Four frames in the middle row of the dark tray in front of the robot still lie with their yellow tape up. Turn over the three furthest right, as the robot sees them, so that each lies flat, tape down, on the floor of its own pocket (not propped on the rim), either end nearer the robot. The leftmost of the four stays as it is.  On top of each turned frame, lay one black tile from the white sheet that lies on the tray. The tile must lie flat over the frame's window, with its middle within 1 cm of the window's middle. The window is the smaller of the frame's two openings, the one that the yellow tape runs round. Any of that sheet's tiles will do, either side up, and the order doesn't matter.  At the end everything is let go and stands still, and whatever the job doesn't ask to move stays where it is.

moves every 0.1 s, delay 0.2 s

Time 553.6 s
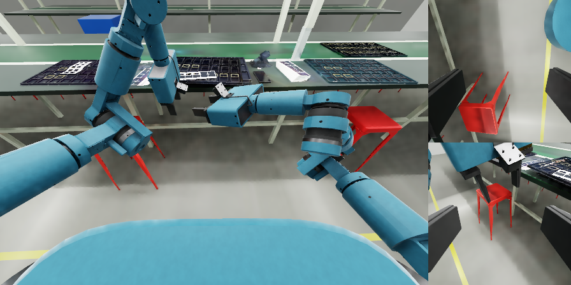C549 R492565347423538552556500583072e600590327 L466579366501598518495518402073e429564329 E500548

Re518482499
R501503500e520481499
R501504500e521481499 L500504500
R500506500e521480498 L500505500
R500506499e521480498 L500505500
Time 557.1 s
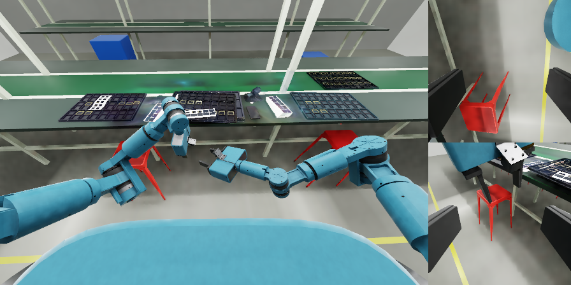C548 R490631345423537552556500583072e621589322 L464645364501598518495518402073e413611314 E500548

R500509498e492481502 L500509499
R500509499e491481502 L500509499
R500509499e491481502 L500508500
R501508499e490481502 L499508500
R500508498e489481502 L500508500
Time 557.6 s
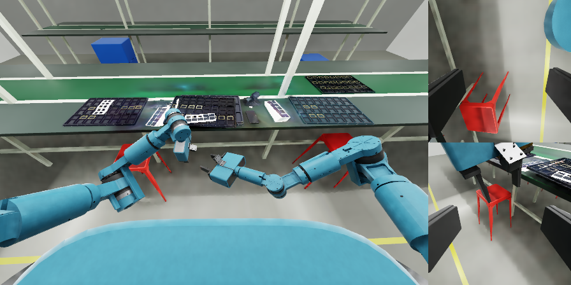C548 R489637352424538553558500582072e617585327 L463651371501598518494518402073e410611318 E500548

R500508499e488482502 L500508499
R500508499e489484502 L500508499
R501508499 L500508500
R500508499 L500508500
R500509500 L500508500
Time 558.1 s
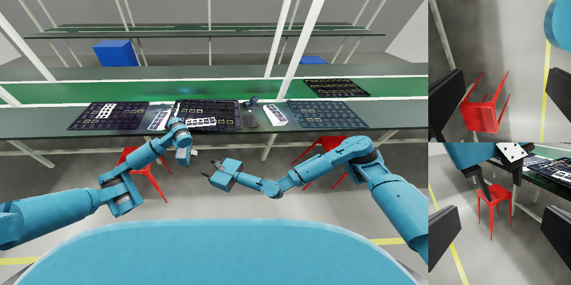C548 R491651345423538552556500583072e615590323 L464665365501598518495518402073e410619308 E500548

R500507500 L500507500
R500504500 L500505500
R500503500 L500503500
hold
hold
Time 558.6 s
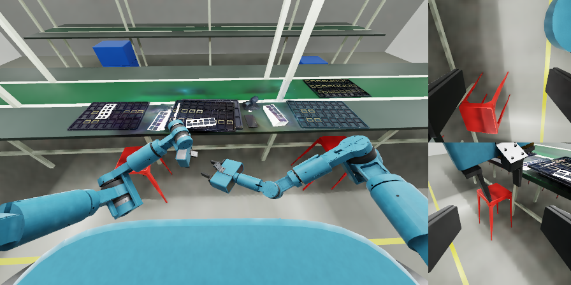C548 R491653345423538552556500583072e614590324 L464667365501598518495518402073e410620308 E500548

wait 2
B505500500
B510500500
B515499500
B518499500
B519499500
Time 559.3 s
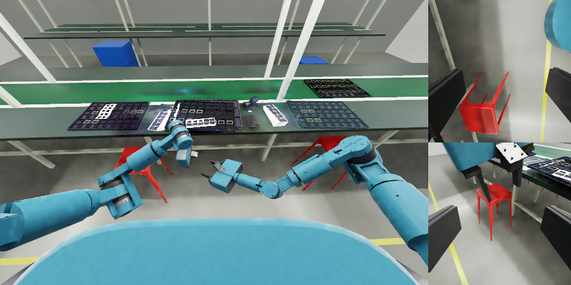C548 R490655347424538553557500582072e614592324 L464670367501598518495518402073e409622310 E500548

B519499500
B519499500
B519499500
B520499500
B520499500
